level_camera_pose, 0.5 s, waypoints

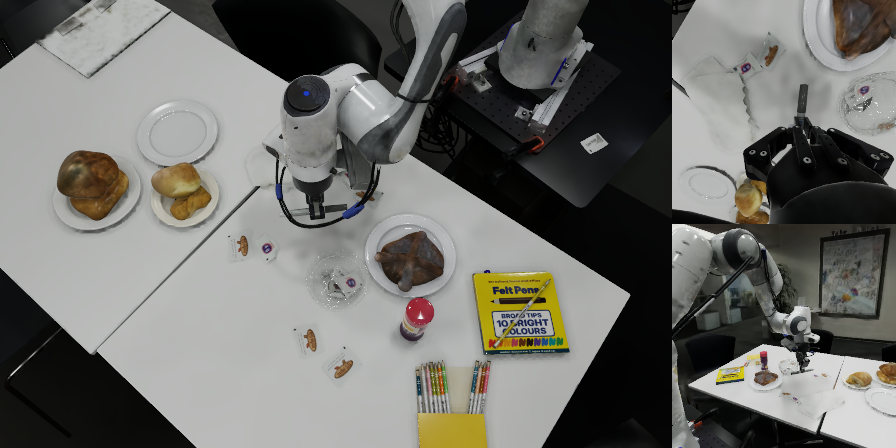R -39 951 523, 1 100 1, 13 1 -99, 14. Camera 1037, 0 89 46, 100 0 0
R490738381501600501513501401014

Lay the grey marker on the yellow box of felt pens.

R509726373500600500527500404000
